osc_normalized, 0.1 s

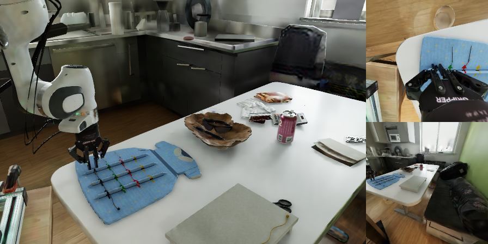R 272 341 20, 0 0 -100, 98 18 0, 20. Camera 277 -510 572, 32 84 -44, 93 -36 0

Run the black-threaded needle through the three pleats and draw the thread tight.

[0.000, 0.000, 0.000, 0.000, 0.000, 0.000, 0.70]
